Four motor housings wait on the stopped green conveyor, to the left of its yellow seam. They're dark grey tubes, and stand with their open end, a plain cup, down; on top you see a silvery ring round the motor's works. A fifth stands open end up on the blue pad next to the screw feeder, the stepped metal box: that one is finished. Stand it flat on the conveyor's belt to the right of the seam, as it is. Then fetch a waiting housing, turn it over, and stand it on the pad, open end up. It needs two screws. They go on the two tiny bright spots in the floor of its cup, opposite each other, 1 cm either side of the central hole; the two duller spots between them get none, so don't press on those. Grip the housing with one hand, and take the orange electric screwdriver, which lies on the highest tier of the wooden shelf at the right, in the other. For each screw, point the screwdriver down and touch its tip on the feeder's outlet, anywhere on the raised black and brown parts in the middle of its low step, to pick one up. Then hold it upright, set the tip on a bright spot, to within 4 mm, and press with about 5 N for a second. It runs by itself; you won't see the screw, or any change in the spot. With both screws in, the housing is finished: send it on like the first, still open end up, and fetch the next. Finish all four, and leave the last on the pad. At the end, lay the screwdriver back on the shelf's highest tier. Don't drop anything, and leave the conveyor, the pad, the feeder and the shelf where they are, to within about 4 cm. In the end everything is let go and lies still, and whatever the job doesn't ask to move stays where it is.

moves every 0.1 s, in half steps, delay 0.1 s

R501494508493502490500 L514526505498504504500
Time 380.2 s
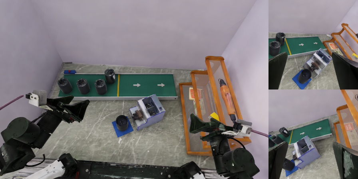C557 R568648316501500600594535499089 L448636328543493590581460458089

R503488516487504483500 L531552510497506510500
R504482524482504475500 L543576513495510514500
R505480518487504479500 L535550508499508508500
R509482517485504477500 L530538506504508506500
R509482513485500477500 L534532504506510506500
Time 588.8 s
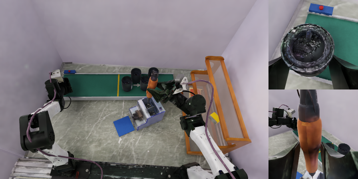C557 R519654356421477557558502581037 L388717398475538589596501527069

L560474436473502484490
L570492433469502482490
L566486442475500482490
L568470442479498481490
L569462444481496481490
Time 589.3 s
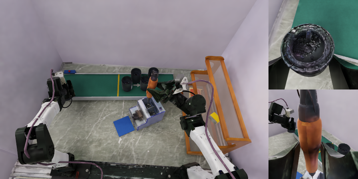C557 R519654356421477557558502581037 L397717384477560576596502528069

L561462452485496483490
L567468446481496483490
L568474442479494481490
L563476448481494481490
L569476444479492481490
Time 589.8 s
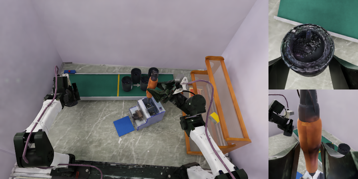C557 R519654356421477557558502581037 L408716373480576562596501530069

L568478440477490479490
L565478446481492481490
L568486442477492479490
L568494436473490480490
L564494442475490482490
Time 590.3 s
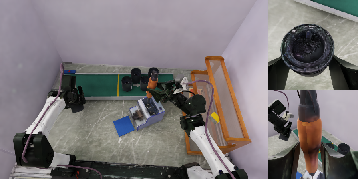C557 R519654356421477557558502581037 L418715363484587546595500533069

L570498439471490480490
L574504435469490478490
L570504439471490478490
L576504435468490476490
L580506431464490476490
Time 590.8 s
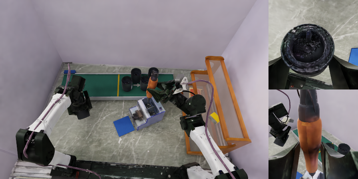C557 R519654356421477557558502581037 L428716353487595530593501536069

L574504437469490478490
L578508433464490476490
L580510427462490474490
L574506433466490476490
L578510429464490476490
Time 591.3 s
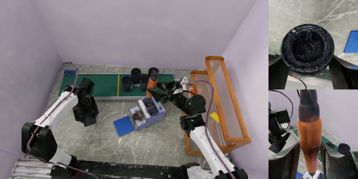C557 R519654356421477557558502581037 L439719342494600508592502539069

L579514425460488476490
L574516429462488476490
L573526423461488478490
L573532419461488478490
L567534420461490480490
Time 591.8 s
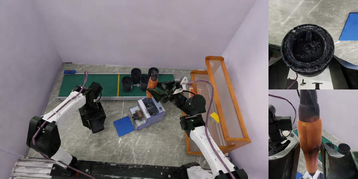C557 R519654356421477557558502581037 L450723334502600491591502541069

L567544424471490484490
L566552432481490485490
L554544442487490487490
L547546455491490487490
L540548467493490488490
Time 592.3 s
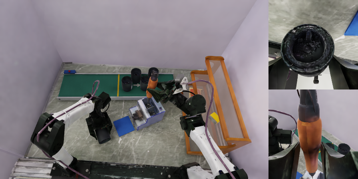C557 R519654356421477557558502581037 L458732323505598479591504541069

L532552472493492488490
L528550472491494491490
L523532479491494489490
L521516481493494488490
L519504479493494488490
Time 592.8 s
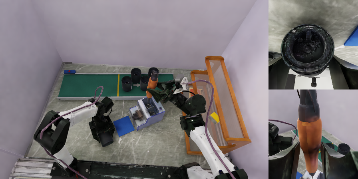C557 R519654356421477557558502581037 L461740321506598480590503543069

L517502477491496491490
L517502477491494491490
L517502477491494491490
L517502477491494491521
L517502477491496491521
L515500479492498493519
L507496490494500496500
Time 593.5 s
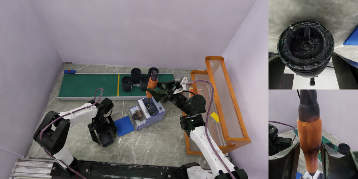C557 R519654356421477557558502581037 L462741320509597479589501545087

L500496498
L496496500
L494498502
L494470502515500509500
L492442505527500516500
